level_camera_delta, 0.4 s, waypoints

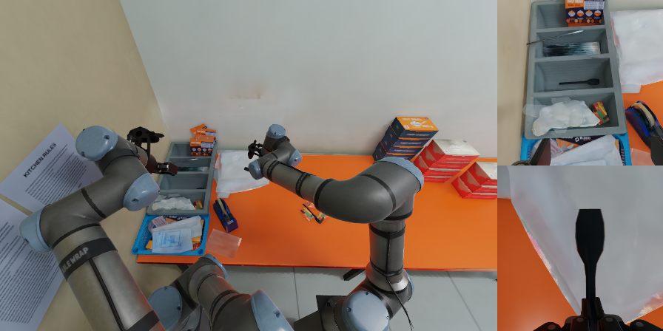R 67 867 707, -17 98 7, 27 -2 96, 7. L -305 567 460, 4 89 46, 100 -2 -4, 88. Camera 975, 0 75 66, 100 0 0

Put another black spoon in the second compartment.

R291484505501483512493 L500500500500500500501
